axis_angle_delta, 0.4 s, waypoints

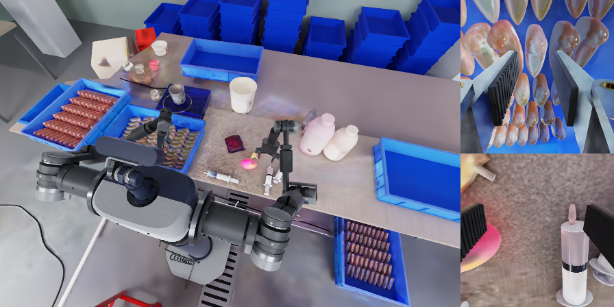R 506 -344 63, 4 1 -100, -7 -100 -2, 74. L 395 287 95, -8 33 -94, -100 -5 7, 29. Camera -135 -289 1122, 50 13 -85, 26 -96 1

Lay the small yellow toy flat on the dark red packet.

right position: 3.8 6.7 -2.1; rotation: -0.31 -0.93 -0.18 4.6
left position: 0.0 0.0 0.0; rotation: 0.27 -0.52 0.81 0.1; gripper: 2.9
